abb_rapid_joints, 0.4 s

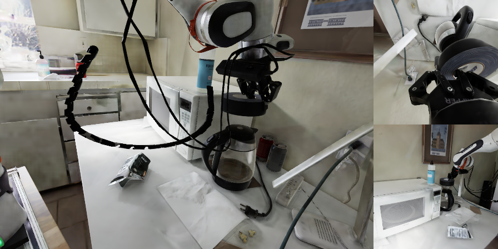R joints -34 14 9 -107 6 147 -20, 654 -306 323, 41 -10 -91, 21 98 -1, 43. Camera 59 -511 468, 71 60 -37, 67 -74 8
MoveAbsJ [-34.4,14.4,8.8,-106.9,6.1,146.6,-20.3], vmax, fine, tool0;
g_MoveTo 43.5;

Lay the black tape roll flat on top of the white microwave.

MoveAbsJ [-34.7,12.1,9.0,-107.7,6.8,145.2,-19.5], vmax, fine, tool0;
g_MoveTo 3.2;
